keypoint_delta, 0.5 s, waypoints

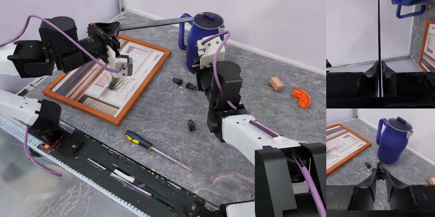R 118 504 555, -15 8 99, 97 -18 16, 19. L -126 402 604, 71 9 70, -13 99 0, 5. Camera 716, 0 78 62, 100 0 0

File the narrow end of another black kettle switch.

R475516509493593464452596468 L484489515510471495503481495
